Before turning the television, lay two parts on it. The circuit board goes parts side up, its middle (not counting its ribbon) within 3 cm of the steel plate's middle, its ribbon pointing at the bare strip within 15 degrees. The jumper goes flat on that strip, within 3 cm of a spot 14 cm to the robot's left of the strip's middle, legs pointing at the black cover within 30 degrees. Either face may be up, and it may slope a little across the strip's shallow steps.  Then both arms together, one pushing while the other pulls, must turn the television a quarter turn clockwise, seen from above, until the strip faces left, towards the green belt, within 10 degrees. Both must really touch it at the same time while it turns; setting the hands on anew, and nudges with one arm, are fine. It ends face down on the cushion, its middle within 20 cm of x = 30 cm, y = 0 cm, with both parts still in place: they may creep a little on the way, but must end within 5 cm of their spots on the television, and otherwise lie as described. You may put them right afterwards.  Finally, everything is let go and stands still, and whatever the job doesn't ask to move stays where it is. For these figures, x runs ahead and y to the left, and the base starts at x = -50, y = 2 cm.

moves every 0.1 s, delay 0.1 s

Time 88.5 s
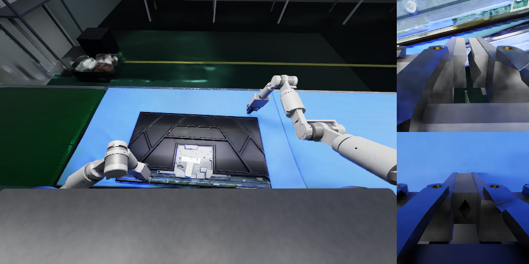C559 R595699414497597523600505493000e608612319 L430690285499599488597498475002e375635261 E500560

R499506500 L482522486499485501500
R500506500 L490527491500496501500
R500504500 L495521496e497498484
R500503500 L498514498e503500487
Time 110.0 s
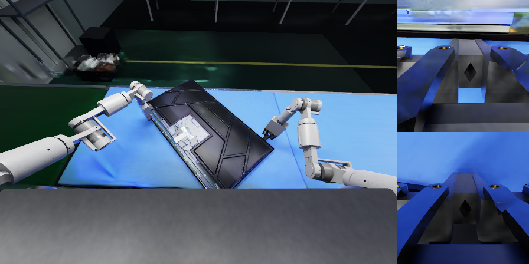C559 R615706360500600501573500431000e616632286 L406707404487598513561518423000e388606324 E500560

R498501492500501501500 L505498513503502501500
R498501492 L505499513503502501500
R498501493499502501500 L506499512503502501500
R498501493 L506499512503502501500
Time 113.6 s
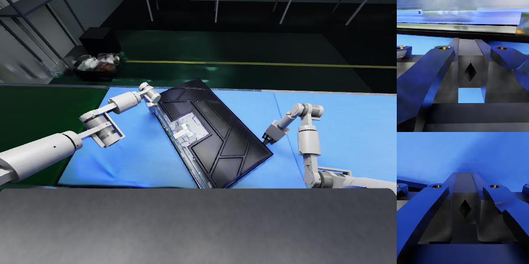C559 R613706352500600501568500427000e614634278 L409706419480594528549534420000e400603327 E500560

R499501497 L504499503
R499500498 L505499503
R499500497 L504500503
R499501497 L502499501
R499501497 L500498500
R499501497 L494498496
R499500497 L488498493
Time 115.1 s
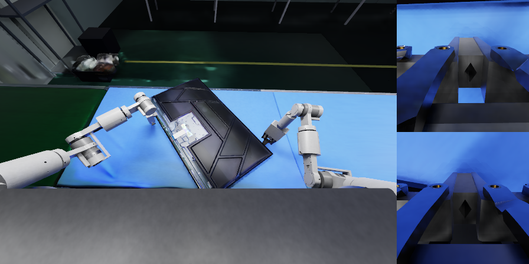C559 R612706352500600501568501427000e614634278 L418704389487597522551526418000e383618311 E500560

R500500498 L530504461496500497500
R499501498 L526506478497500498500
R499501498 L518504493
L512503502e513501500
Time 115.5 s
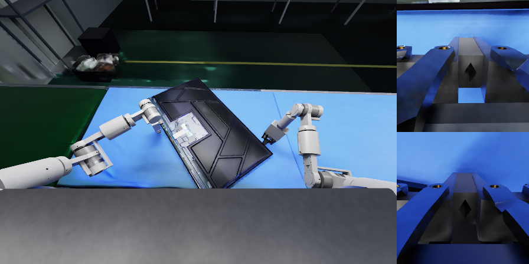C559 R612706352500600501568501427000e614634278 L430705375491598517552520417000e386622305 E500560

L507502504e509501500
L505502502
L501501501
hold
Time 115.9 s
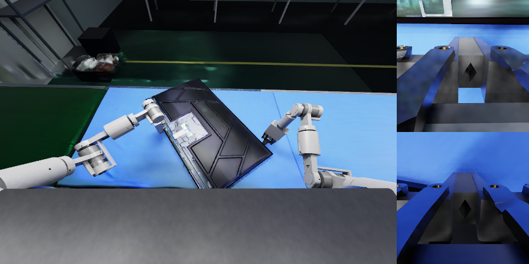C559 R612706352500600501568501427000e614634278 L432706376490598517552520417000e390622306 E500560

R500501498
hold
R499500498
hold
R500501498
R500501498
R501500499 L502501501
R502500500 L504501502
R502500500 L506501502
R501500501 L507501502500500501500
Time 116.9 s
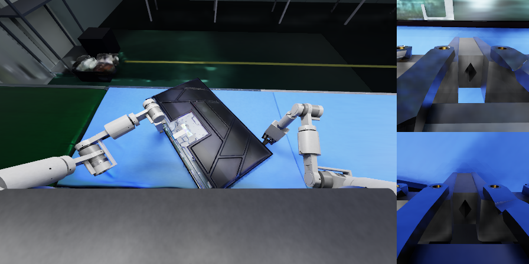C559 R612706352500600500569500427000e614634279 L433706376490598517552520417000e391622306 E500560

R499500500 L506500502
R497500498500501501500 L505499502
R495500496 L504500503
R495500494 L503500503500502500500
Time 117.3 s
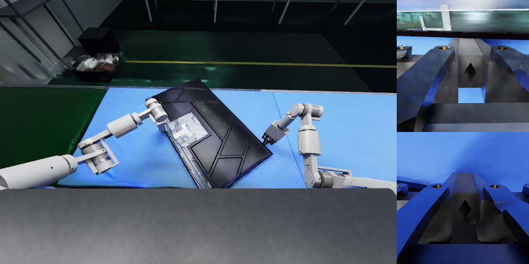C559 R612706351500600500568500427000e614634278 L435706377489598517552520417000e393621307 E500560

R495500492500501500500 L502499505
R494501490 L501500507501502501500
R494501490499501501500 L501500508501503501500
R495501490 L502499508501503500500
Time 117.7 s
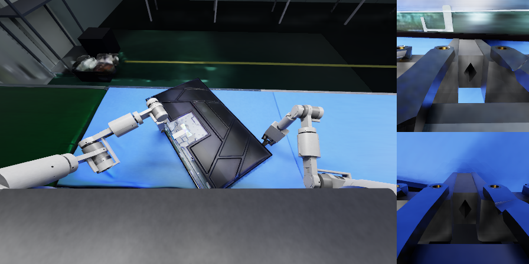C559 R611706350500600501567501425000e613635276 L434707378488598516550521416000e394620308 E500560

R494501489499501501500 L503499508502503499500
R494501488 L503499508502503499500
R494501488499501500500 L502500508
R495501489500502500500 L503500508501503500500
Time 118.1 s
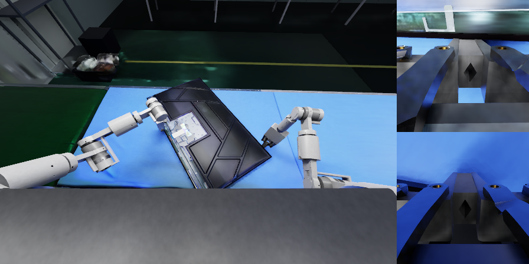C559 R610706346500600501565501424000e612635273 L433707381488598518548522415000e393620309 E500560

R495501489 L503499508501503500500
R494501489 L503499507501503500500
R494500489499501501500 L503499508501503500500
R494500489 L503499508501503500500
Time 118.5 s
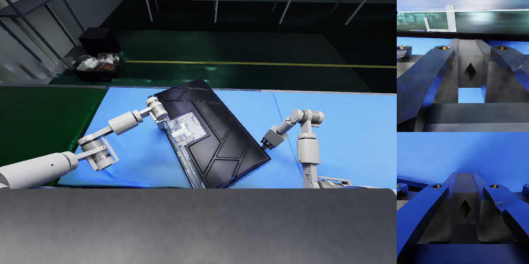C559 R608706343500600501564501423000e611636270 L432707383487597520545523414000e393619310 E500560

R495501489499501501500 L504499508501503499500
R494501489 L504500508501503499500
R494501489500502501500 L503500508501503500500
R494501489 L504499508502503500500
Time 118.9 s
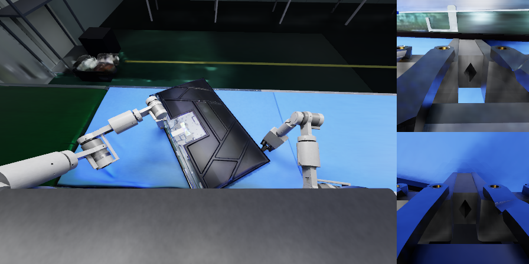C559 R607706340500600501562501422000e610637267 L432707386488597521542524412000e393618311 E500560

R494501489 L503499510502503500500
R494500489499501500500 L503499511501503499500
R494500489 L503499510501503499500
R494501489 L504499508501503500500
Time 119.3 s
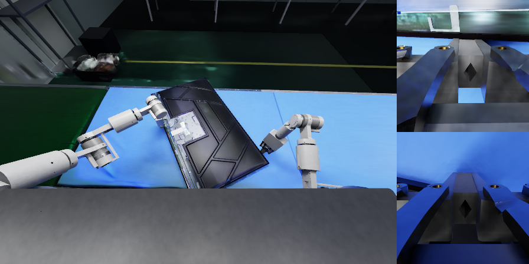C559 R605706336500600501561501421000e608637263 L432707389488597522539525411000e393617312 E500560

R494501489499501501500 L504499508501503500500
R494501490500502501500 L504499508501503500500
R494500490 L504500508501503499500
R494500489499501500500 L505499508501503499500
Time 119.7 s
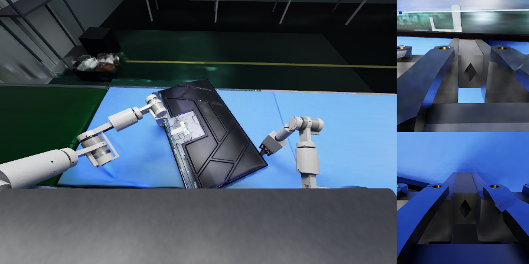C559 R603706333500600501559501419000e607637260 L431706391488597523536526410000e393616313 E500560

R493501489 L505499507501503500500
R493501490499501501500 L505499507501503500500
R495501492 L505499506
R496500493 L505500505
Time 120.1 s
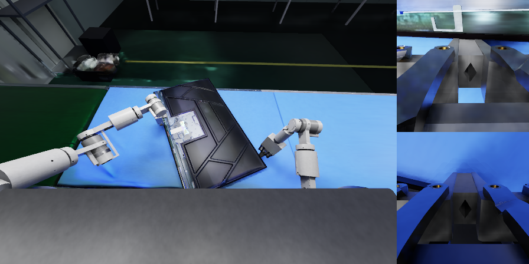C559 R601706330500600501558500418000e605637258 L431706393488596524533527409000e393616314 E500560

R495500492 L505500506501502499500
R495500493499501500500 L505499506501503499500
R495500493e504501497 L505499505
R495500493e506501498 L505499505501502500500
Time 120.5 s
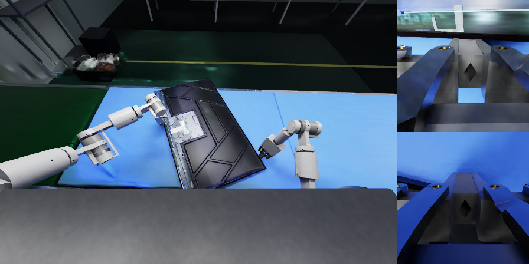C559 R600706328501600500557500418000e605637256 L431706395489596525531527409000e393615315 E500560

R496501493499500501500 L505499505
R496501494 L506500504
R496500494498500501500 L505500504501502499500
R496500494 L505499505
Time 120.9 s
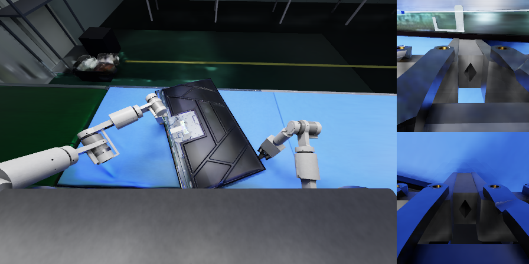C559 R599706327500600499556499417000e606637256 L431706396489596526530528409000e394615315 E500560

R496500495 L505499504
R496500495499501500500 L505500504501502500500
R496500495 L505500504
R497501495e505501498 L505499504
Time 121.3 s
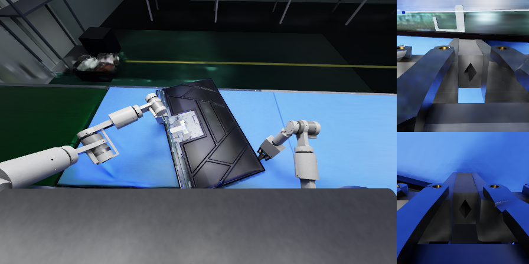C559 R599706325501600498556498417000e605637256 L431706397489596527529529409000e394615315 E500560

R497501495e506501498 L505499503
R497500495 L505499504500502499500
R496500495 L505500504
R496500494498500501500 L505500504501502499500
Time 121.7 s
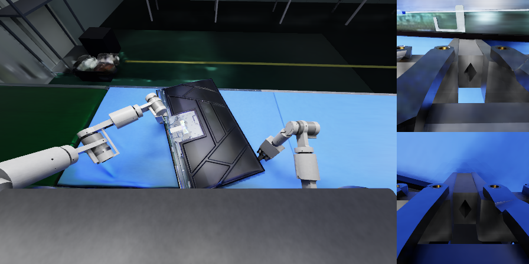C559 R598706324501600498556498417000e606637255 L431706398489596527528529408000e394614316 E500560

R496500494 L505499504
R496501495 L505499503
R497500497 L505500503
R498500497 L505500502
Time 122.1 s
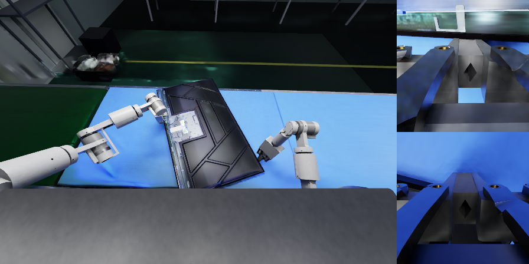C559 R597706323501600497555497417000e606637255 L431706398490596527527529408000e394614316 E500560

R499501497 L505499502
R499500497 L505499502
R498500497 L505499502
R498501497 L505499502
R498501498 L505500501
R498500498 L505500501
R498500498 L505499502
R498500497 L505499502
R499500497 L505500502
R499500498 L505500501
R498501498 L505499501
R496501495499501500500 L505499504501502500500
R494500491 L505500506501503500500
R492500490498501500500 L506500508501503499500
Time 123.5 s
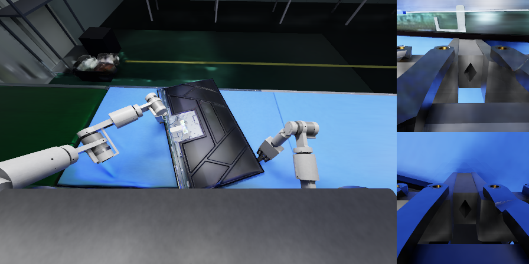C559 R597706323501600496555496416000e606637255 L431706399490595528526530408000e394614316 E500560

R492500490 L506499508501503499500
R493500490498501501500 L506499508501503500500
R493500490 L505499507501503500500
R493500490498501500500e504501497 L507499508501504499500
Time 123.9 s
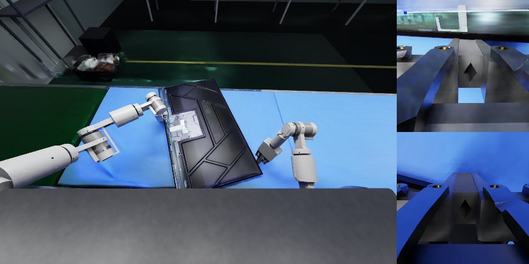C559 R595706319501600494553494416000e604637254 L431706401490595529523530408000e394613317 E500560

R492500490e504501498 L506499508501504499500
R486501483497501500500 L506499507502503499500
R491500488 L505499507
R492500491498501500500 L507500507501503500500
